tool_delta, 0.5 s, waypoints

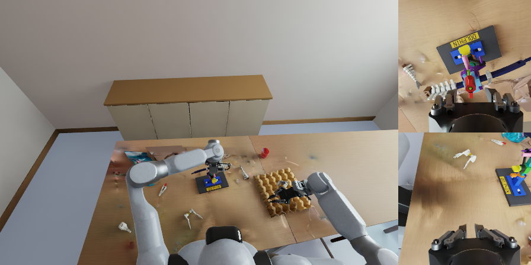R 374 1075 415, -61 79 3, -11 -13 99, 16. L 68 1029 624, 4 94 33, -100 1 8, 55. Camera 1290, -2 75 66, 100 2 0

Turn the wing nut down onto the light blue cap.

R500500500500500500501 L511499498501496497497
